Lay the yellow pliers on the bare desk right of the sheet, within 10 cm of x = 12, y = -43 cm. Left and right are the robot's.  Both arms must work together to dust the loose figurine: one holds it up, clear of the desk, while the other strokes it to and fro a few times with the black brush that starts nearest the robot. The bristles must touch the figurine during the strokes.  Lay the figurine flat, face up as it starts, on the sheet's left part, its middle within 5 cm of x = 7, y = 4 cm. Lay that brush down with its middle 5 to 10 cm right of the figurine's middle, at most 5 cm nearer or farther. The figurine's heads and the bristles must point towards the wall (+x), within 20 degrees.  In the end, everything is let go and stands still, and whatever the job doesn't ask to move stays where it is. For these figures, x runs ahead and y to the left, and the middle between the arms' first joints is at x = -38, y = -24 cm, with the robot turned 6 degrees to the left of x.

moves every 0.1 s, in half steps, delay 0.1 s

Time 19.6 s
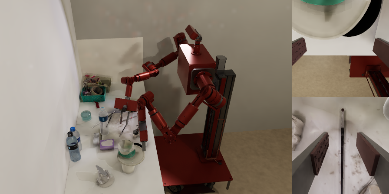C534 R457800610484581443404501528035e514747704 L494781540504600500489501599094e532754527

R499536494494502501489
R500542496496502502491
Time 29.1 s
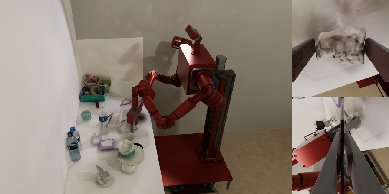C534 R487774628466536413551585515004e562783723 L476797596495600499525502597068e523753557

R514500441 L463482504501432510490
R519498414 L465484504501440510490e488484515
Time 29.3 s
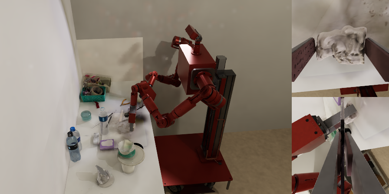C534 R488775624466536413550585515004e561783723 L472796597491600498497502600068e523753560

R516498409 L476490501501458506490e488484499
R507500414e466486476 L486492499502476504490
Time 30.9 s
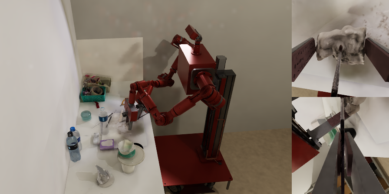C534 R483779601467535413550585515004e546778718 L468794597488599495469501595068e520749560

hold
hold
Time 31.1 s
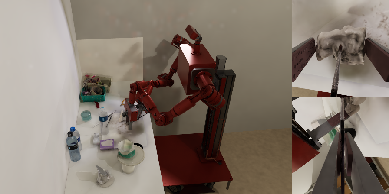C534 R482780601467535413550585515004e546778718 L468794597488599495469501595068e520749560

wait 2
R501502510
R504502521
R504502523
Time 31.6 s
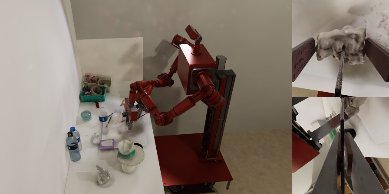C534 R482780602466535413550585515004e546779719 L468794597488599495469501595068e520749560

R502500522e487506531
R499502508e478500522
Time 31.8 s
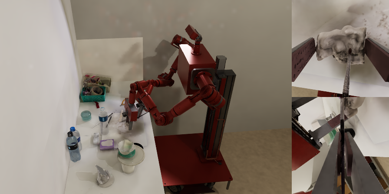C534 R483779604467535412550585515004e546780721 L468794597488599496469501595068e520749560

R495504491
R494504479
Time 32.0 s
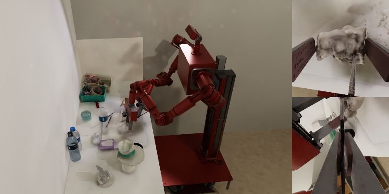C534 R482780605466535413550585515004e544780723 L468794597488599496469501595068e520749560

R493504471
R493504475
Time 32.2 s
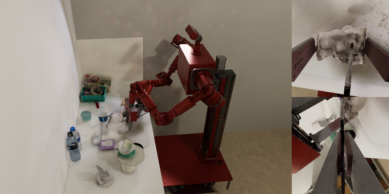C534 R481780603466535413550585515004e543779722 L468794597488599495469501595068e520749560

R496502481e474490501
R500500498e476496516
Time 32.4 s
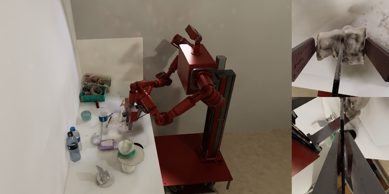C534 R481780600466535413550585515004e541778721 L468794597488599495469501595068e520749560

R503498512
R506498523
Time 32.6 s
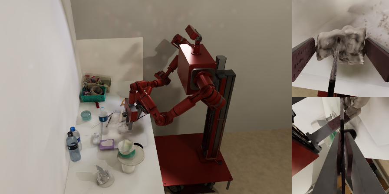C534 R481780600466535413550585515004e539777722 L468794597488599495469501595068e520749560

R509496529
R508500523
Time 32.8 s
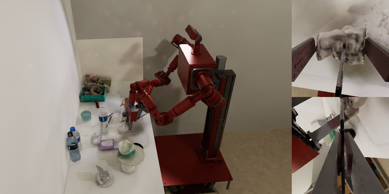C534 R482780602467535412550585515004e540778724 L468794597488599495469501595068e520749560

R504502517e489502523
R500500502e483498512
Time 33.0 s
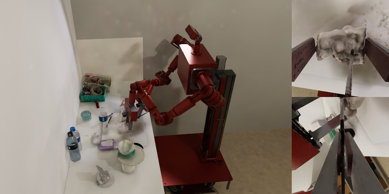C534 R483780605467535412550585515004e540779726 L468794597488599495469501595068e520749560

R495502489
R492504479
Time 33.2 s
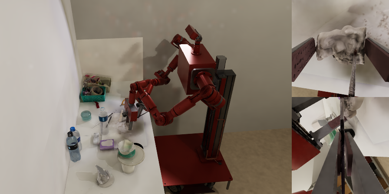C534 R482780605466535413550585515004e538779727 L468794597488599495469501595068e520749560

R491506473
R495502475
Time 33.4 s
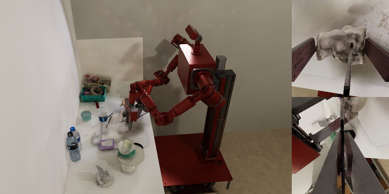C534 R481780603466535413550585515004e537778725 L468794597488599495469501595068e520749560

R498500482
R500502498e485496508
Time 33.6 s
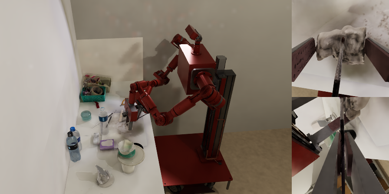C534 R481781600466535413550585515004e537777724 L468794597488599495469501595068e520749560

R503500510e486500521
R506498523
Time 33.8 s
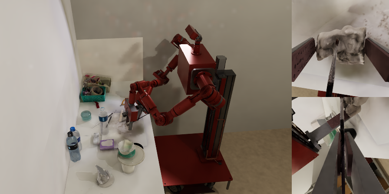C534 R482780600467535412550585515004e536777724 L468794597488599495469501595068e520749560

R509496529
R508498523
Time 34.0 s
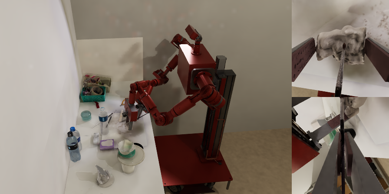C534 R483780602467535412550585515004e535777727 L468794597488599495469501595068e520749560

R504502517
R500502502
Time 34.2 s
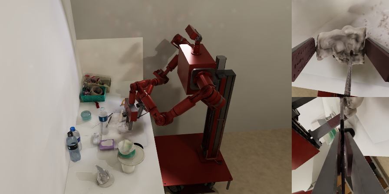C534 R483780604467535412550585515004e536778728 L468794597488599495469501595068e520749560

R495502489
R494502479e483490490
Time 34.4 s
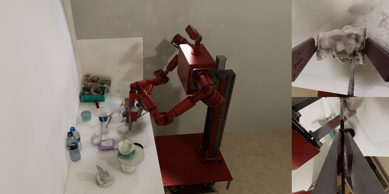C534 R483780604467535412550585515004e536778728 L468794597488599495469501595068e520749560

R493504471e482486484
R492504477
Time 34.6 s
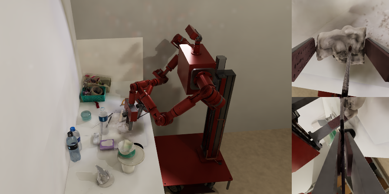C534 R482780602466535413550585515004e534777727 L468794597488599495469501595068e520749560

R496502483
R500500498
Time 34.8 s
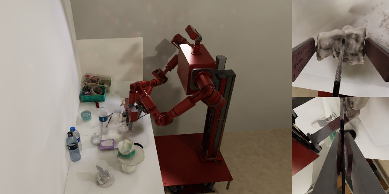C534 R481781600466535413550585515004e533776726 L468794597488599495469501595068e520749560

R503500510
R508498521
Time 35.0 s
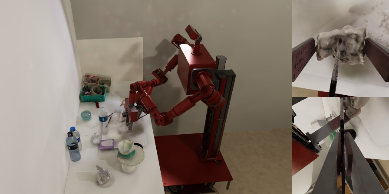C534 R481781600466535413550585515004e533776726 L468794597488599495469501595068e520749560

R509496529e497506530
R505500525e493504527
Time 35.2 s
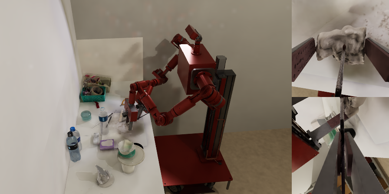C534 R483780602467535412550585515004e534777728 L468794597488599495469501595068e520749560

R504502517
R502502502
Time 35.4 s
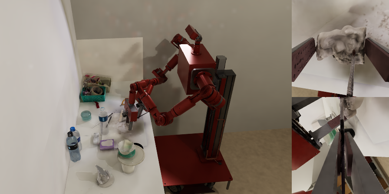C534 R483780605467535412550585515004e533777730 L468794597488599495469501595068e520749560

R497502490
R492504479
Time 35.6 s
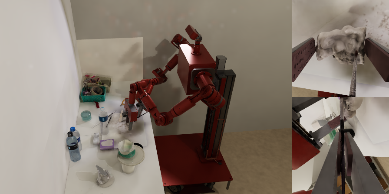C534 R483780605466535412550585515004e533777730 L468794597488599495469501595068e520749560

R491504471
R495504475
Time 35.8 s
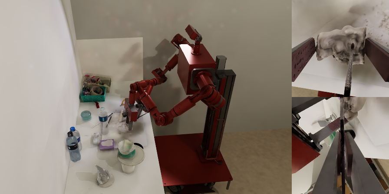C534 R481780602466535413550585515004e532776728 L468794597488599495469501595068e520749560

R498502482
R502500498
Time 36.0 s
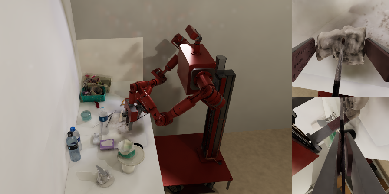C534 R481781600466535413550585515004e532776726 L468794597488599495469501595068e520749560

R503498510e490500515
R508498521e493504523
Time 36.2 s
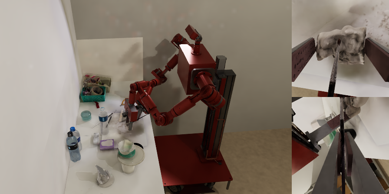C534 R482781600467535412550585515004e532776727 L468794597488599495469501595068e520749560

R507498529
R505500525
